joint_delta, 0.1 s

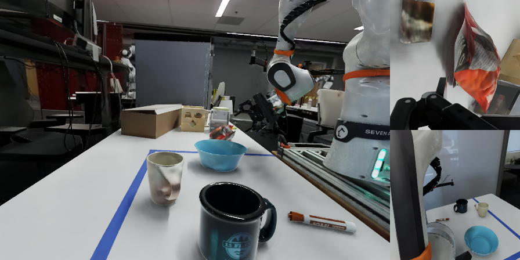R joints -23 13 -47 -156 135 136 -68, 202 -415 102, 60 -47 -64, 51 -40 77, 89. Camera 500 466 258, -9 -97 -22, -100 8 6

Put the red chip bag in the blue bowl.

R497521511512506491510501
